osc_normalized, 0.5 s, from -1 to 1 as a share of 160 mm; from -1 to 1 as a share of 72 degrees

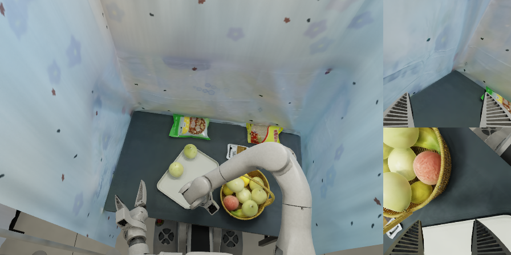R 352 -28 109, 32 -23 -92, -58 73 -38, 85. L 306 318 236, 88 31 -37, 44 -83 34, 119. Camera -4 53 1374, 48 1 -87, 4 -100 1

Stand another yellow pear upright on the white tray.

[0.009, -0.562, 0.261, -0.189, -0.104, 0.091, -0.36, 0.000, 0.000, 0.000, 0.000, 0.000, 0.000, -0.99]
